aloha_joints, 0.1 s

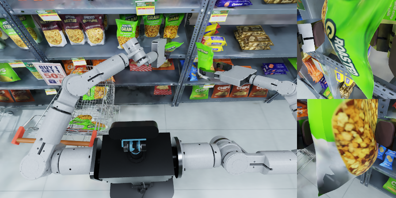R joints 43 -1 142 100 -54 42 -34, 570 -454 108, 72 50 -48, 50 -85 -14, 72. L joints 158 -115 -142 -33 74 -29 35, 768 -225 106, 76 -43 -49, 52 -4 85, 72. Camera -146 -30 928, 51 -3 -86, -4 -100 1
[2.762, -1.999, -2.471, -0.571, 1.294, -0.510, 0.619, 0.71, 0.753, -0.022, 2.477, 1.737, -0.949, 0.736, -0.597, 0.72]

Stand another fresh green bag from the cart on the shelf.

[2.755, -1.998, -2.498, -0.553, 1.281, -0.531, 0.654, 0.86, 0.753, -0.024, 2.476, 1.742, -0.947, 0.733, -0.597, 0.55]
